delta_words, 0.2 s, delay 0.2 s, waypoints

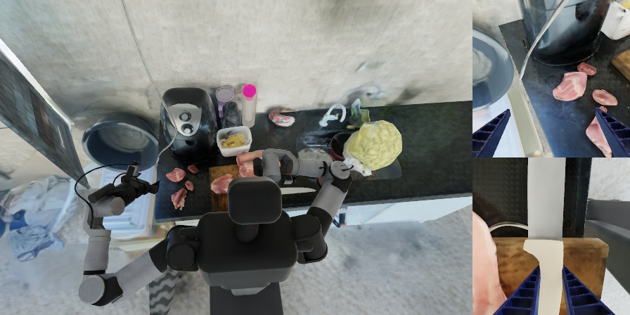R 148 1138 472, 13 99 2, 14 0 -99, 26. L -404 1041 510, 27 58 76, 94 0 -34, 103. Camera 1222, 0 86 51, 100 1 0

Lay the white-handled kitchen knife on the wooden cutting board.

R left 62 up 1 near 17 ccw 5 tipright 1 close 26
